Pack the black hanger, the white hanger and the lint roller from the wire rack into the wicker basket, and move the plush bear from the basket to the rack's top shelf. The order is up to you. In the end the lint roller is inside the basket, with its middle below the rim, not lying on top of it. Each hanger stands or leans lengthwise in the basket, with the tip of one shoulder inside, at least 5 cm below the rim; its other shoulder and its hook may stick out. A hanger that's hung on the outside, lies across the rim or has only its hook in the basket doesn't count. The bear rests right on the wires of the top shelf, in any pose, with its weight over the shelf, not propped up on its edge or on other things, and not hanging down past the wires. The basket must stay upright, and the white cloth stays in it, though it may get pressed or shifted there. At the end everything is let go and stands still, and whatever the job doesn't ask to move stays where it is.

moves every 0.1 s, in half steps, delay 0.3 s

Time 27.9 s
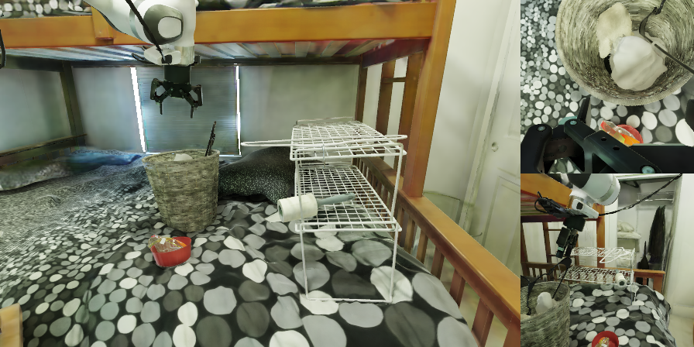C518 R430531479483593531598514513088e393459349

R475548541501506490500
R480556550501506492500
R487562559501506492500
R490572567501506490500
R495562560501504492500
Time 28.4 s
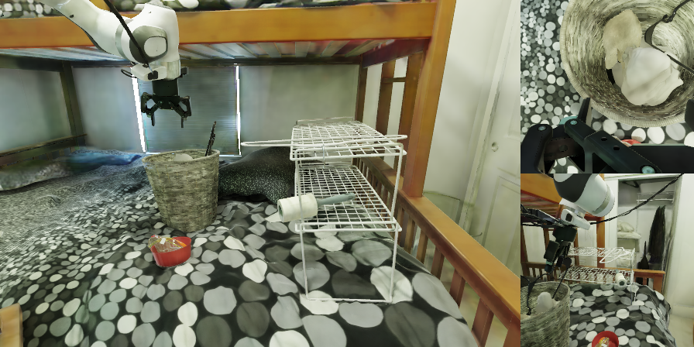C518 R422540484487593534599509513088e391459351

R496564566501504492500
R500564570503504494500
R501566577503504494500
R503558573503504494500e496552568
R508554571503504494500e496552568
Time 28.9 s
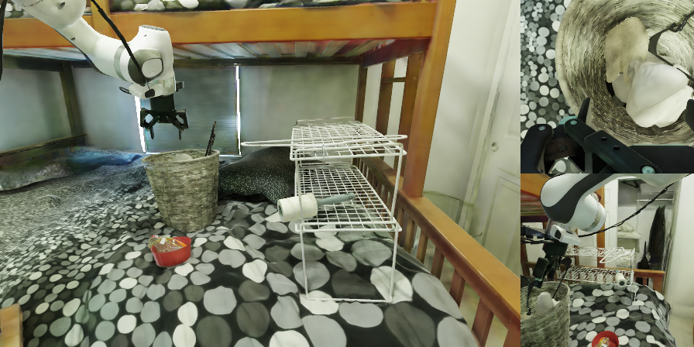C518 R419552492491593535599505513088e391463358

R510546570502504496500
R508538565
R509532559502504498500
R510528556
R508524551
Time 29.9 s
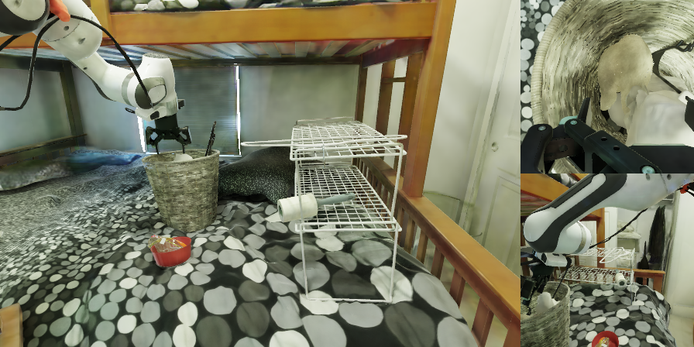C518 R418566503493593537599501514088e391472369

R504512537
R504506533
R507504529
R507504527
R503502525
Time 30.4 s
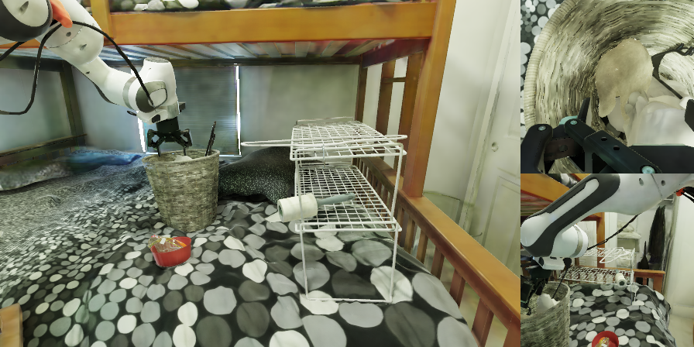C518 R418568505494593537599501513088e390475372

R502498520
R500492514
R501490506
R500492498
R500494496
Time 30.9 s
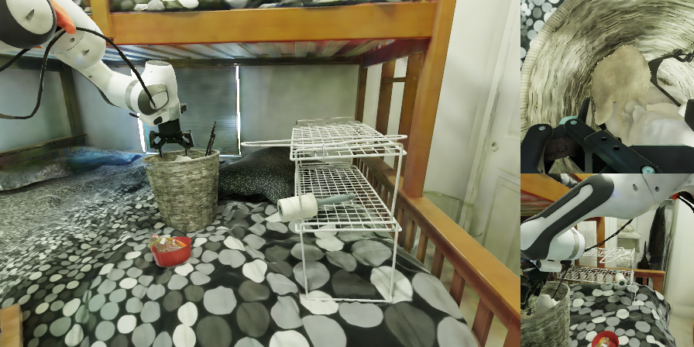C518 R419570508495592538599500513088e390477374

R499498494
R499500494
R499500494
R499500494
R498500496
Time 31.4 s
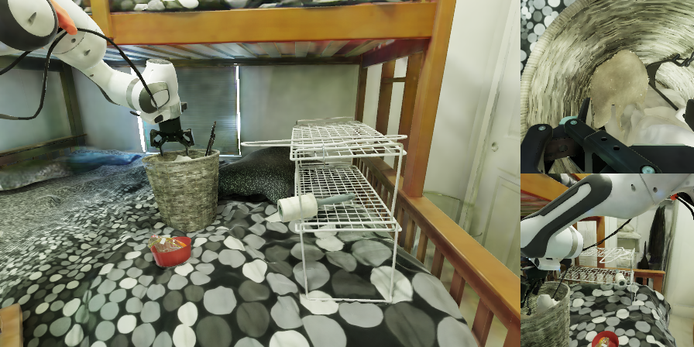C518 R419569509495592538599501513088e390478375

R498500496
R498500496
R498500496
R498500496
R498500496
R498500496
R498500496
R498500496
R498498496
R500498498
R500496498
R500496498
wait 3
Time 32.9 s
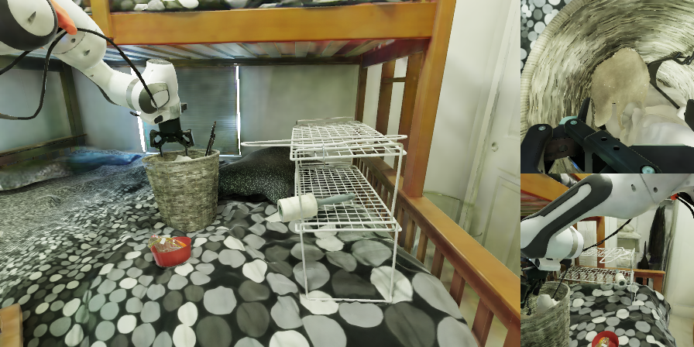C518 R419569508494593537599501513088e390477374

hold
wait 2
R497530508502504504500
R494558513499506510500
R494582519499510512500
R496596532498512514500
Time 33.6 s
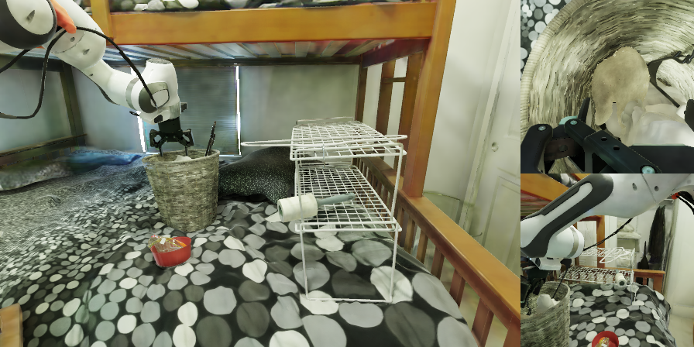C518 R419569508494593537599502513088e390478375

R499596540501512512500
R501586546501512510500
R503564547501510508500
R503552547502508504500
R503546545504506502500e494558537
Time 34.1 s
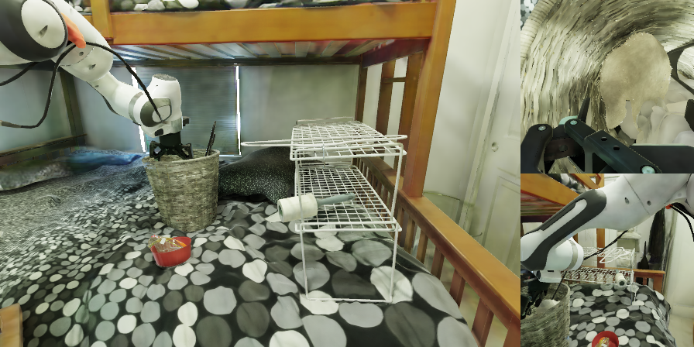C518 R417582507488593535599510508088e392482377

R501542542502506502500e490554535
R501542538
R502538536
R502530532
R504528531
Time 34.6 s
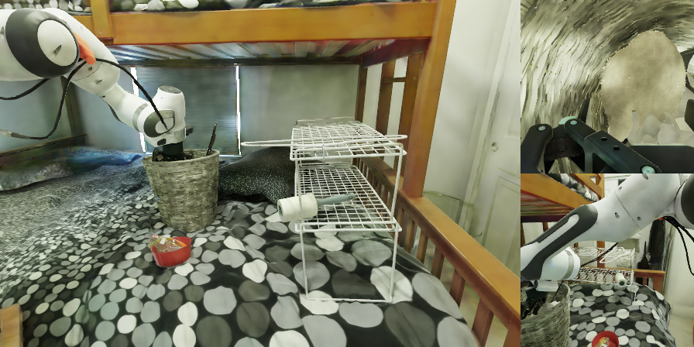C518 R416590511485592536599515504088e393488382

R504526531
R504528531
R505526529
R503524527
R503520525
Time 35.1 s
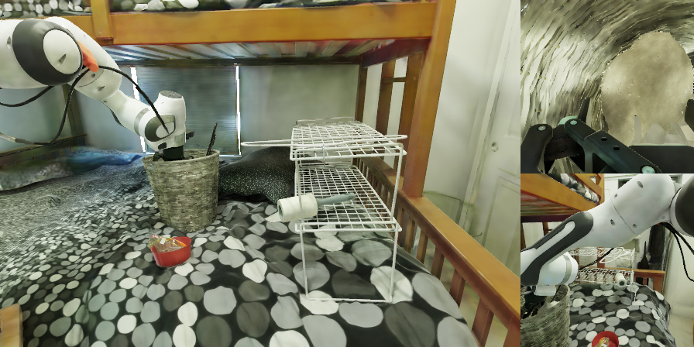C518 R416593512485592535599515504088e392491383

R503516525
R503510525
R504504521
R504498515
R505494507
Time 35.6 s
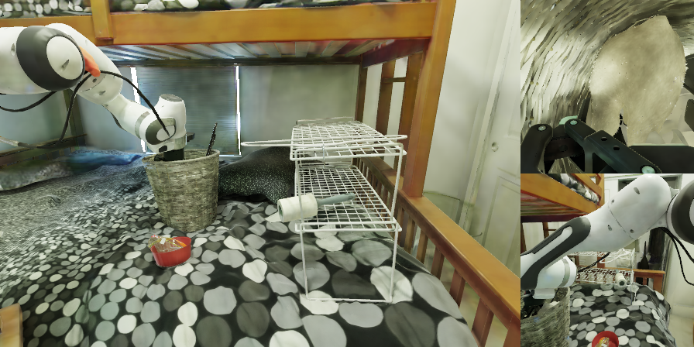C518 R415596514486593535599514504088e392494385

R504494500
R502494498
R500498496
R498498496
R499500494
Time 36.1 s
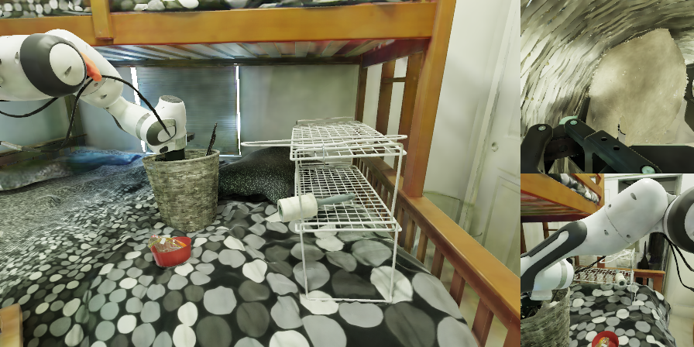C518 R416596516487592536599513504088e391496386

R499500494
R499500494
R499500494
R499500494
R499500494
R499500494
R499500494
R499500494
R498498496
R498498496
R498498496
R498498496
R498498496500498500460
R498496498500498500460
R500498498500498500460
R502502498500498500460
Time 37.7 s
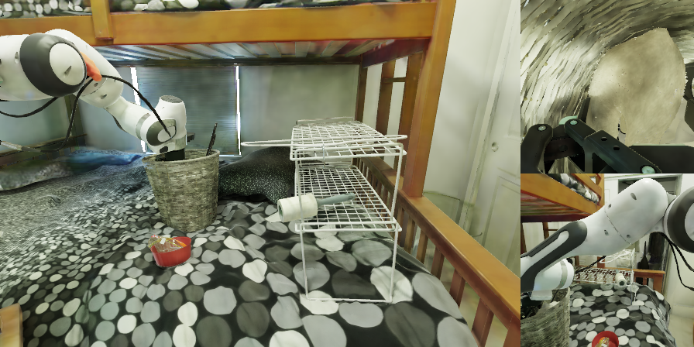C518 R416596516487592536599513504086e392496386

R502502498500498500460
R502504498500498500460
R500508498500498498460
R496516498500498498460
R488518501498496500460
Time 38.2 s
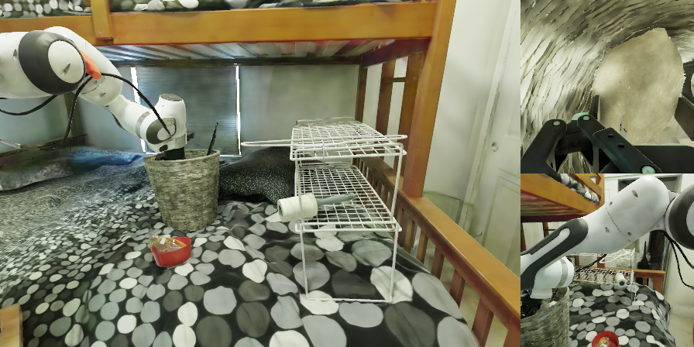C518 R417594516486592537599513504066e392495386

R482518500498496500460
R480518502498496500460
R478520501498496500468
R478522499498496500475
R480526498498496500484
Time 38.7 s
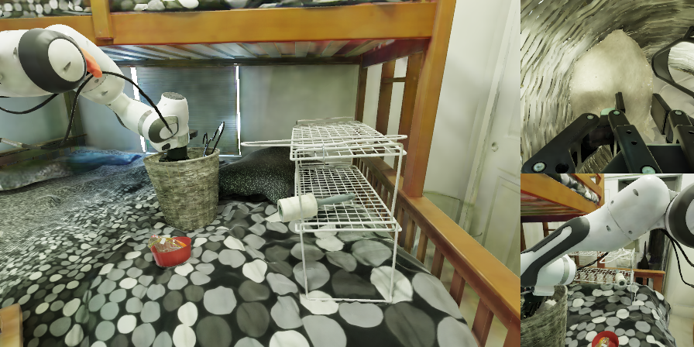C518 R419593516487592537599513503026e392494385

R480528498
R482528498
R490524499
R498520500
R500518500
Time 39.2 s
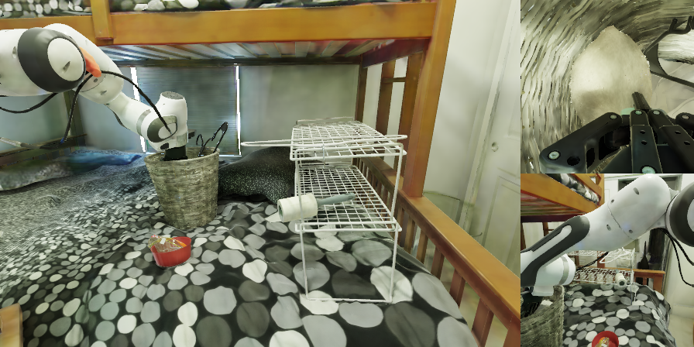C518 R416593516486592537599513504000e392494385

R502518500
R502518500
R502518500
R502482498
R504446497
R505412493
R507382489
R513354491499496490500
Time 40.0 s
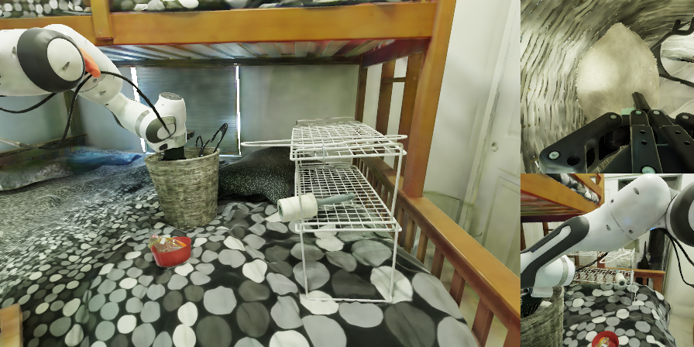C518 R416593516486592537599514505000e392493384

R519340494500494482500
R514332488501490472500
R508332485502486466500e451430456
R500336466499480460500e444422445
R494340447497478455500
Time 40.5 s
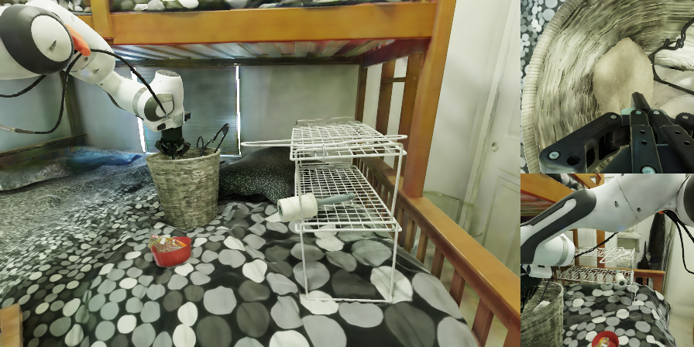C518 R416570515489592537599508511000e389484379

R492352418491474455500
R492362394487472456500
R500390385486476462500
R506414386486478468500
R509434390487480472500
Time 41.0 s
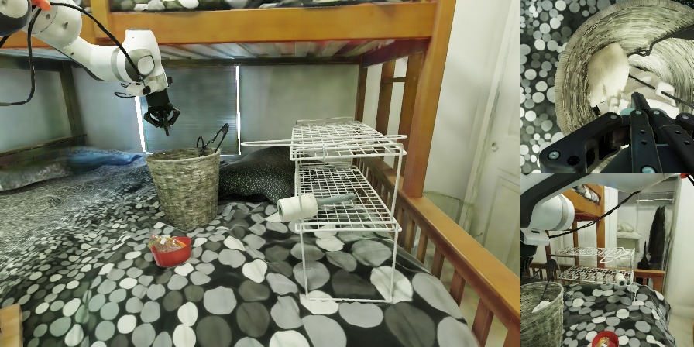C518 R413543507509594534595482526000e381471369

R510454415490484479500
R514456417490484479500
R518454416490482479500
R523448410489482476500
R519450426492484481500
